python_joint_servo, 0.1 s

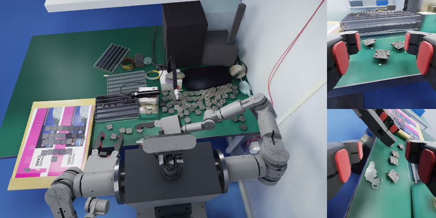R joints -24 72 143 90 -91 -16 -56, 333 152 102, 12 90 -43, 87 11 47, 106. L joints 140 96 -79 -104 12 -19 4, 385 345 59, 95 -17 -25, -19 -98 -6, 106. Camera -160 24 1284, 50 -3 -87, -10 -99 -2
right.servo_j([-0.419, 1.260, 2.501, 1.568, -1.596, -0.285, -0.980])
right.gripper.move(0.106)
left.servo_j([2.437, 1.682, -1.377, -1.823, 0.211, -0.336, 0.062])
left.gripper.move(0.106)

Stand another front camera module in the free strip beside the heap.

right.servo_j([-0.595, 1.295, 2.506, 1.506, -1.451, -0.497, -0.970])
